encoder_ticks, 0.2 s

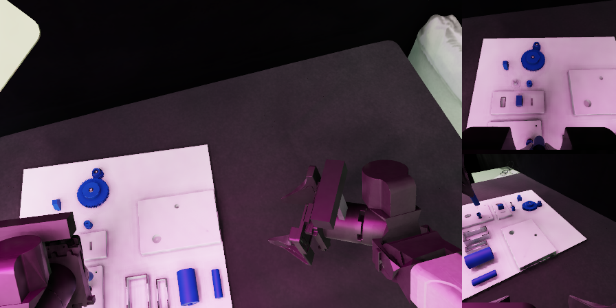R joints -4 79 38 2 -49 -32, 335 -159 108, 56 72 -42, 79 -61 0, 73. L joints -11 81 56 -23 0 -1, 348 178 116, 64 -14 -75, -19 -98 2, 13. Camera 158 -2 769, 44 -15 -89, -32 -95 1
2005,2946,2484,2065,1490,1686,73,1918,2975,2683,1784,2051,2036,13

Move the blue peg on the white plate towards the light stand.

2005,2946,2484,2065,1490,1686,74,1964,2937,2661,1746,2046,2043,0
